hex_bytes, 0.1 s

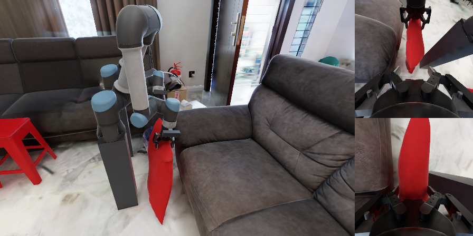R -77 705 797, -19 98 -6, -94 -20 -26, 80. L -136 637 1053, -2 80 -60, -93 -23 -28, 79. Camera 1204, 0 53 85, 100 0 0

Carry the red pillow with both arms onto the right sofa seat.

8007FF7F2800800800884800800800800800800101
